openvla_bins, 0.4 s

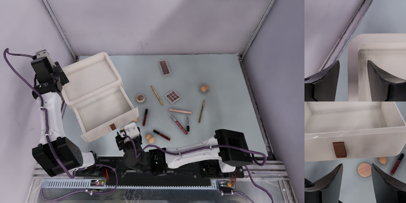R -120 127 783, -47 -69 55, 88 -37 29, 46. L -446 -104 865, -41 -37 83, 87 -44 23, 44. Camera 949, -2 -51 -86

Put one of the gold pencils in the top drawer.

162 119 146 119 136 136 138 128 128 128 128 128 128 133
